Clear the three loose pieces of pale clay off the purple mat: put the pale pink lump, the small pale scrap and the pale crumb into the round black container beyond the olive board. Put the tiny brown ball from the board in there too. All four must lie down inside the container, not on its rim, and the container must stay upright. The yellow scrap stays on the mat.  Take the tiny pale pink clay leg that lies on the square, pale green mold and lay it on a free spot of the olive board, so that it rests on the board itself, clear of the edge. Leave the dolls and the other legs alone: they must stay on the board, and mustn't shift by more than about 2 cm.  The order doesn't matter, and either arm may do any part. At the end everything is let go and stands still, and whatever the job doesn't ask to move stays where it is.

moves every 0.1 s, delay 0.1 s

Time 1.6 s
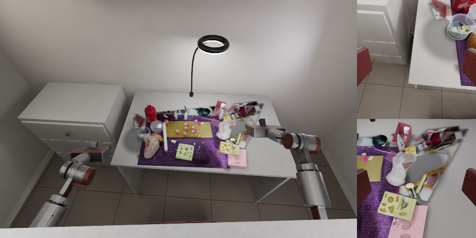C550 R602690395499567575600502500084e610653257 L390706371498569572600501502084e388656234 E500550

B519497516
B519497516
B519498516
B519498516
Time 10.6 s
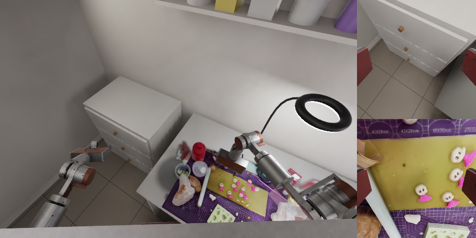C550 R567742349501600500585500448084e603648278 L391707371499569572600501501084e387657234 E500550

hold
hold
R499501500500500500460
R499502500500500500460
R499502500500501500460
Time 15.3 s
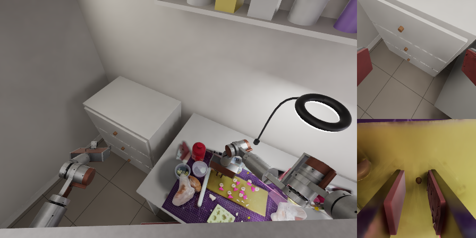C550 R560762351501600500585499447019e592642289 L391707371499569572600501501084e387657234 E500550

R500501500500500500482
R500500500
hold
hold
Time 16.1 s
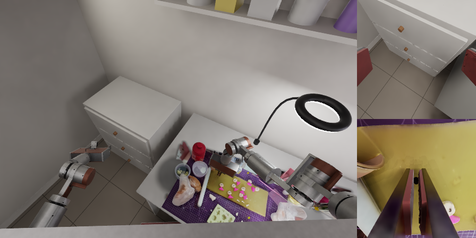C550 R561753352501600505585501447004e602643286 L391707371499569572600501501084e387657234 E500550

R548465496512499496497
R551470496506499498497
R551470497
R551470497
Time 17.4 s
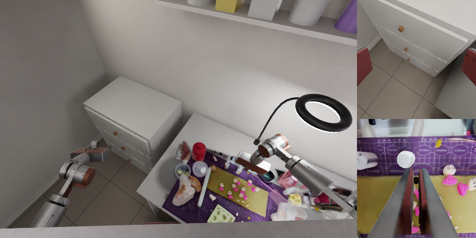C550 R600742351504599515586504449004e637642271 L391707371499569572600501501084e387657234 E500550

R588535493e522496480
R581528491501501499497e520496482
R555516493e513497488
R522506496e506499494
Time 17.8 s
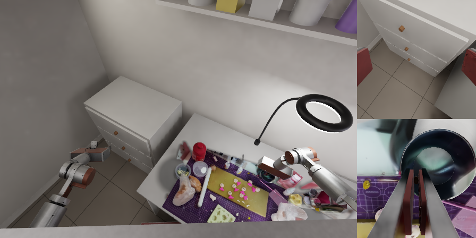C550 R633753348506599516586503448004e644641265 L391707371499569572600501500084e387657234 E500550

R504501499
hold
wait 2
R500505502501501500497
R500511504
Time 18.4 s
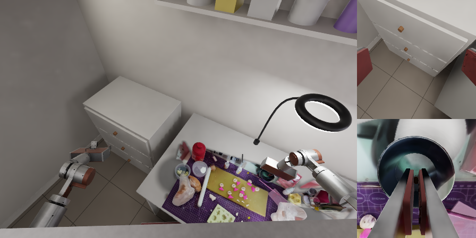C550 R633754348506598517585504448004e644641265 L391707371499569572600501500084e387657234 E500550

R500514504
R500514504
R500513505
R500510504
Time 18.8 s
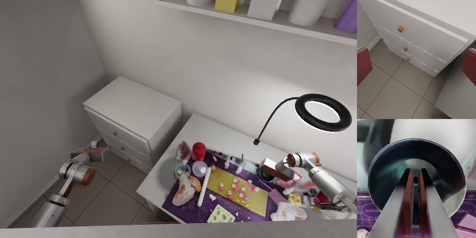C550 R634760350506598517585504447004e640642267 L391707371499569572600501500084e387657234 E500550

R499504502501500499514
R499501501501500499511
hold
hold
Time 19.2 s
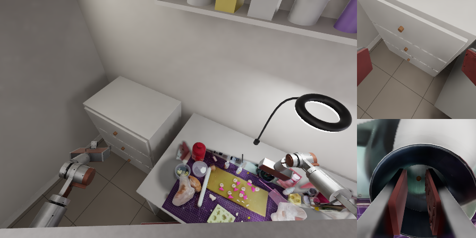C550 R633761351506598518585504447015e639642268 L391707371499569572600501500084e387657234 E500550

hold
hold
R501481499
R500462500
R493456487492500503500
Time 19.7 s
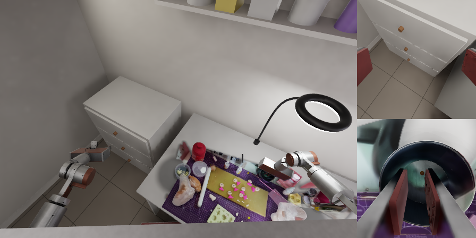C550 R632753351506598518585504448015e642641267 L391707371499569572600501501084e387657234 E500550

R482457474484500505500
R474462469488500504509
R471467467494500502509
R470470463
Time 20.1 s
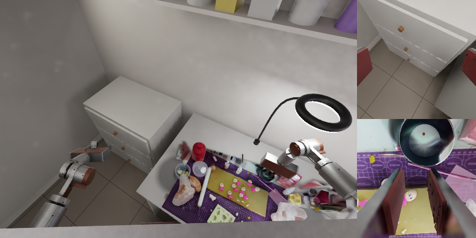C550 R622737338501600501585500447023e649638264 L391707371499569572600501501084e387657234 E500550

R471470462
R485484477
R498497493
hold
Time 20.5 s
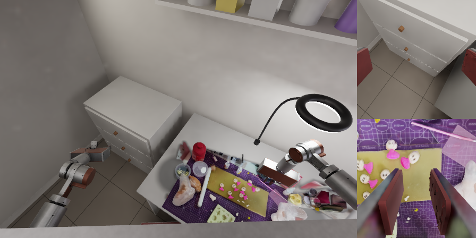C550 R615730328500600500585500447023e653637258 L391707371499569572600501500084e387657234 E500550

hold
hold
R491512490e494506494
R469542464500500499500e480519479
R443568432499500498500e464531461
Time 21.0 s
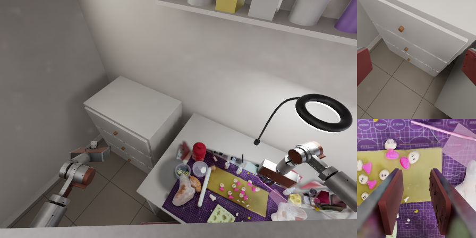C550 R610737323501600501584499446023e648641252 L391707371499569572600501501084e387657234 E500550

R425574409e454533448
R424560409499499502500e456526446
R445536435499499503500e470515460
R477513472e488505483
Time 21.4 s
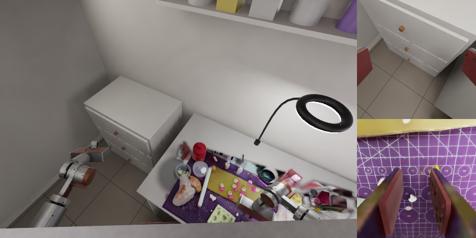C550 R583761288501600499585499447023e635651237 L391707371499569572600501500084e387657234 E500550

R496502495
hold
hold
hold
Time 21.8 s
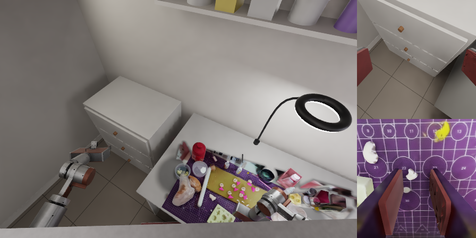C550 R582762287500600499585499448023e633652234 L391707371499569572600501500084e387657234 E500550

R499501501
R499501501
R499501501
R499501502
R499502502501500500500
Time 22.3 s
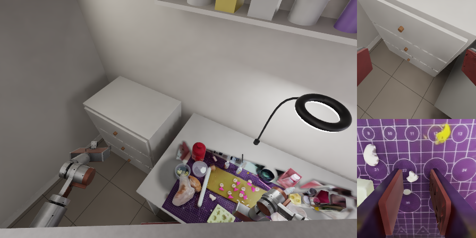C550 R582762288501600499585499447023e632652234 L391707371499569572600501500084e387657234 E500550

R498502502
hold
R500501500
R500502500
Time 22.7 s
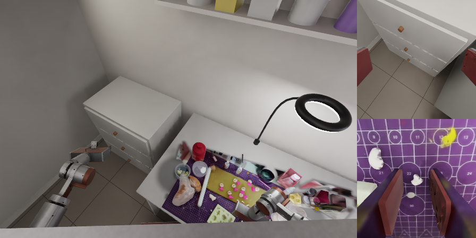C550 R581763289500600500585500447023e632652234 L391707371499569572600501500084e387657234 E500550

R500502500
R500502500
R500502500
R500502500
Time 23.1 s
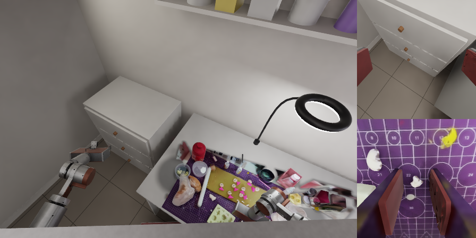C550 R582764289500600500585500447023e632652234 L391707371499569572600501500084e387657234 E500550

hold
R500501500
R500502500
hold
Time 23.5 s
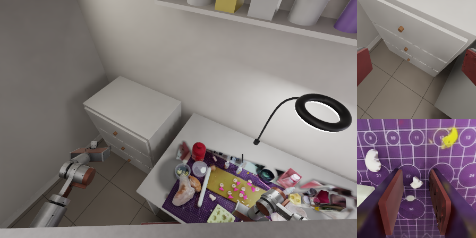C550 R582764289500600500585500447023e631652234 L391707371499569572600501500084e387657234 E500550

hold
R500501500
R500502500
R500500500
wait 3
R500500500500500500477
R500500500500500500477
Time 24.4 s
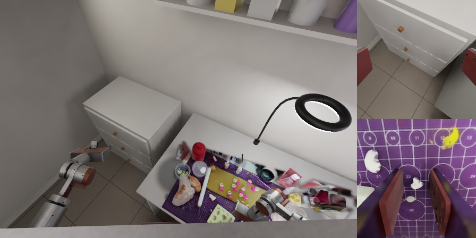C550 R581764289500600500585500447010e631652234 L391707371499569572600501500084e387657234 E500550

R500500500500500500491
R500500500500500500491
R500500500500500500491
R500489500
R500478500
R512467512508500497491
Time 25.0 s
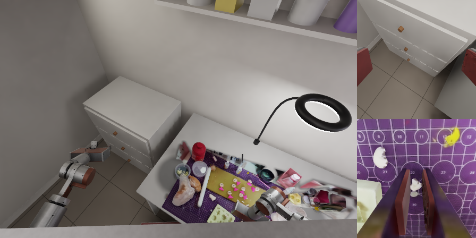C550 R581760289500600500585500448010e634651233 L391707371499569572600501500084e387657234 E500550

R522460524516500495491
R529463530511499496491
R532468533505500498491
R533469537
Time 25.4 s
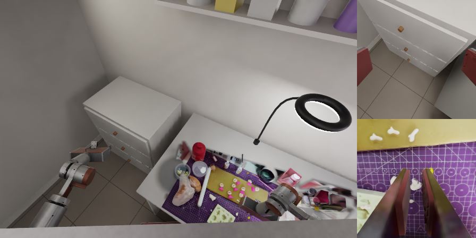C550 R591745301505599516585504448010e642647232 L391707371499569572600501500084e387657234 E500550

R533469537
R519481522
R506495507
R500500500
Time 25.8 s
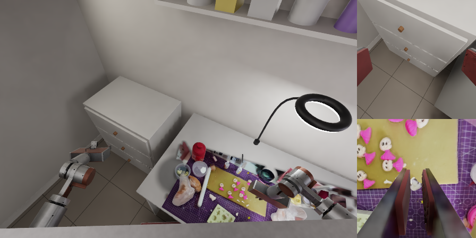C550 R600736311506598517585505447010e648644238 L391707371499569572600501501084e387657234 E500550

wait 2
R502502503e499501503
R508507512499499499491e497501508
R518514524e495502515
R525518536e495502520
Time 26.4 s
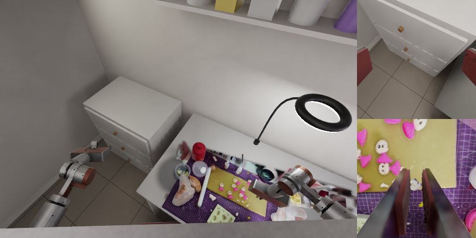C550 R604740315506599516586503448010e647644241 L391707371499569572600501500084e387657234 E500550

R531520542499500500491e494501525
R536520546e492501529
R538518546e492500529
R538515542e493498528
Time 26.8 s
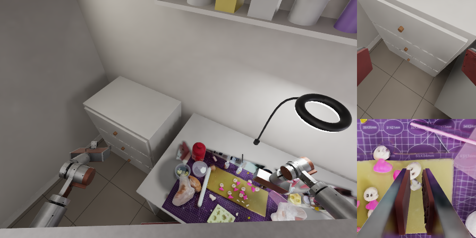C550 R619749333507599514586502449010e644644251 L391707371499569572600501500084e387657234 E500550

R535513537502501501491e494497526
R530510531e494497522
R523506523501502501491e495498518
R513503514e497498511
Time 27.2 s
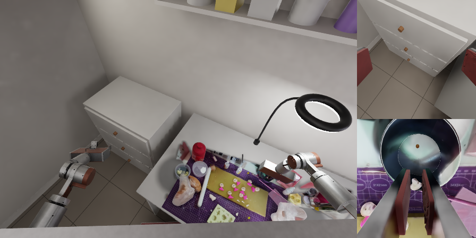C550 R632753346506599516585503448010e642644260 L391707371499569572600501500084e387657234 E500550

R505501506e499499504
hold
hold
hold
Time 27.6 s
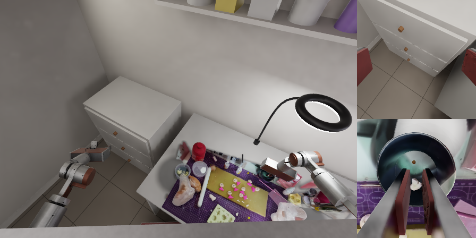C550 R633754347506599516585504447010e640644262 L391707371499569572600501500084e387657234 E500550

hold
R499506499
R498512499
R498514498
R497514498
R498513499
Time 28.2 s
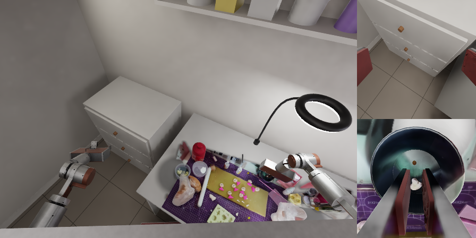C550 R632759347506598516585504447010e638644263 L391707371499569572600501500084e387657234 E500550

R498506500500500499516
R499501500500500499516
R500500500500499500507
hold
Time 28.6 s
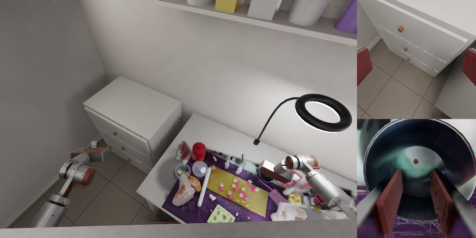C550 R632760347506598517585504447025e637645264 L391707371499569572600501500084e387657234 E500550

hold
hold
R500481500
R500462500
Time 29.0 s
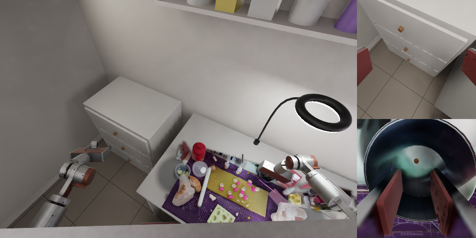C550 R631757347505599516585504448025e638644263 L391707371499569572600501500084e387657234 E500550

R490457488492500502500
R479458477484500505500
R470462474489499504500
R466467471495499502500
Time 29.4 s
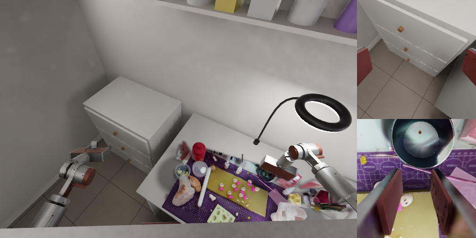C550 R623739341501600503585501447025e644642261 L391707371499569572600501501084e387657234 E500550

R466470467
R466470467
R481483481
R495496494
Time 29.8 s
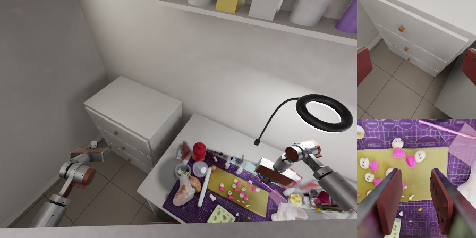C550 R610729328500600500585500448025e646642255 L391707371499569572600501500084e387657234 E500550

R500500500
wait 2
R482525484500501499500e486510490
R438575445e455530466
R398601406e431538445
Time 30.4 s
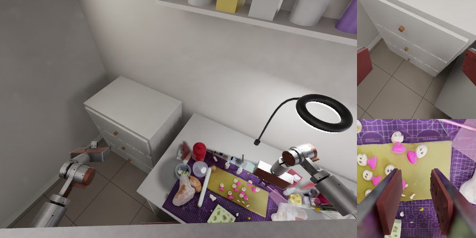C550 R601743319502600501584499446025e640646250 L391707371499569572600501501084e387657234 E500550

R430560434e455522463
R453530457499499502500e471511476
R477516480e485505487
R488506489
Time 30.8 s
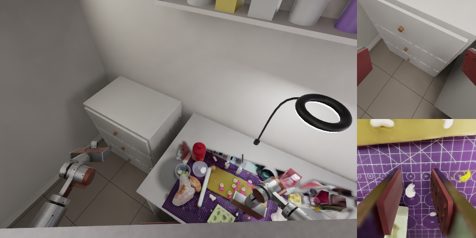C550 R577762295500600499585499447025e625654238 L391707371499569572600501500084e387657234 E500550

hold
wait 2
R500501501
hold
R499501502
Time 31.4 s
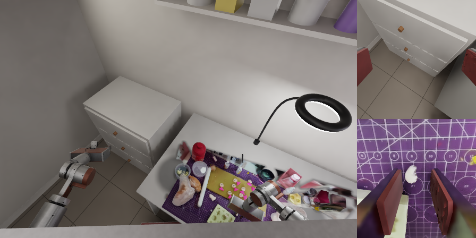C550 R577762296501600499585499447025e623655237 L391707371499569572600501500084e387657234 E500550

R499501502
R499501502
R499502503
R499502502
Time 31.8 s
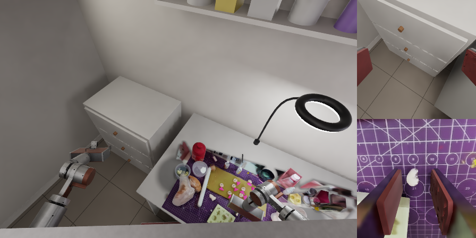C550 R577763297501600499585499447025e623655237 L391707371499569572600501500084e387657234 E500550

R499502501
R500502500
R500502500
R500503501
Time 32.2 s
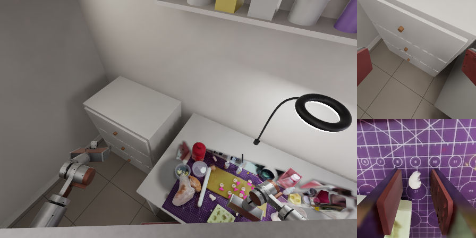C550 R577763297501600500585499447025e622655238 L391707371499569572600501500084e387657234 E500550

R500502501
R499501500
R499502500
hold
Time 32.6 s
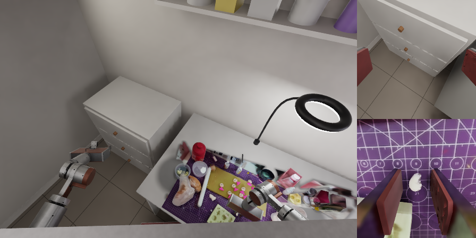C550 R577764297500600500584499446025e622655238 L391707371499569572600501500084e387657234 E500550

hold
R500501500
R501502500
hold
R500500500
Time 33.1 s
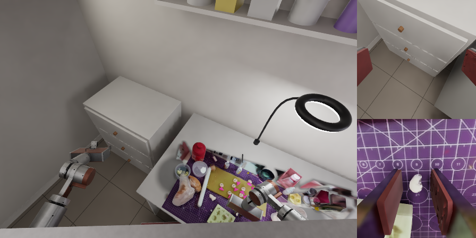C550 R577764298500600500585500447024e622655238 L391707371499569572600501500084e387657234 E500550

R500500500
hold
hold
hold
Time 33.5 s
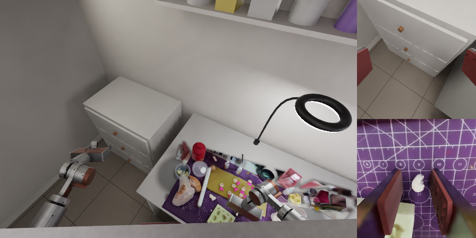C550 R577764298500600500585500447024e622655238 L391707371499569572600501500084e387657234 E500550

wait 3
R500501500500500500476
R500501500500500500476
R500500500500500500491
R500500500500500500491
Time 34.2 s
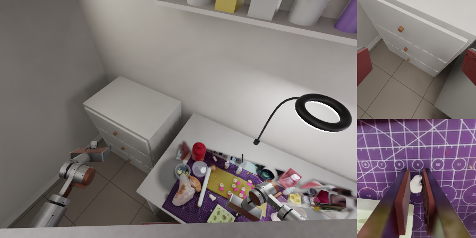C550 R577764298500600500585500447010e623655238 L391707371499569572600501500084e387657234 E500550

R500500500500500500491
R500489500
R500478500
R512467510501492499491
R524460521503484498491
R533463529504482497491
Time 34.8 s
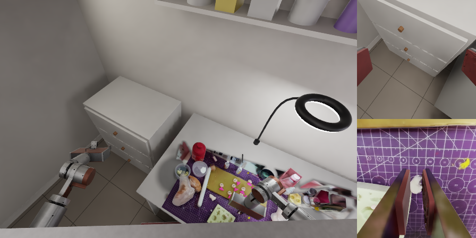C550 R581751302502600502591499458010e629652239 L391707371499569572600501500084e387657234 E500550

R537468531504482497491
R538469532504482497491
R538469533503482497491
R522482519502490498491
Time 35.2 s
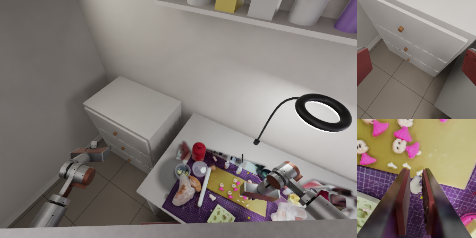C550 R596738315504600508599497484010e640647245 L391707371499569572600501500084e387657234 E500550

R507495506
hold
hold
hold
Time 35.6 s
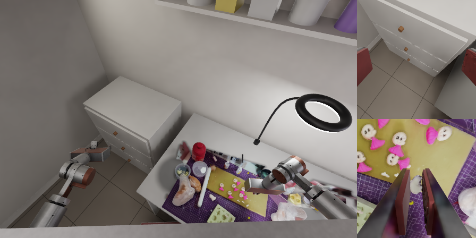C550 R598736317505599509599497486010e644645247 L391707371499569572600501500084e387657234 E500550

R502502503e500500502
R508507510500497500491e499500505
R515513519500494500491e499499510
R523517528500492500491e499498514
R530519535501491500491e499497518
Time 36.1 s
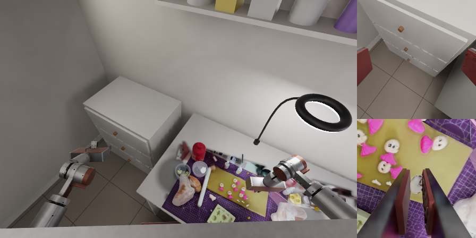C550 R604742324504600509600496495010e644645250 L391707371499569572600501500084e387657234 E500550

R536520538502491500491e499497519
R540519538503491499491e499496520
R542517536503491498491e499496520
R541513533503492498491e499496519
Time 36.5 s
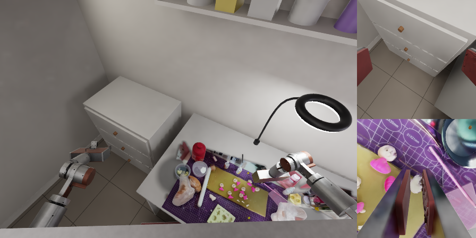C550 R620750339504599513599495510010e643643258 L391707371499569572600501500084e387657234 E500550

R537510527503494498491e499496516
R529507520502495498491e499497512
R518503512501497499491e499498508
R506501505e500499503
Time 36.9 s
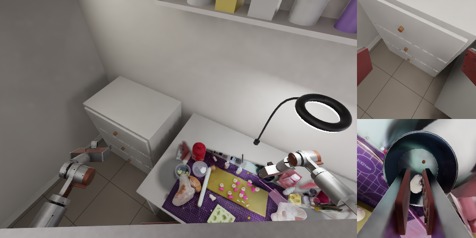C550 R633753347506599516598492518010e643642263 L391707371499569572600501500084e387657234 E500550

hold
hold
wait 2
R501506500
R502511501
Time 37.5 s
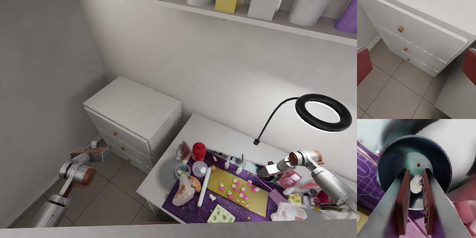C550 R633754348505599516598492517010e642642264 L391707371499569572600501500084e387657234 E500550

R502513501
R501514500
R501513500
R500507501501500499514
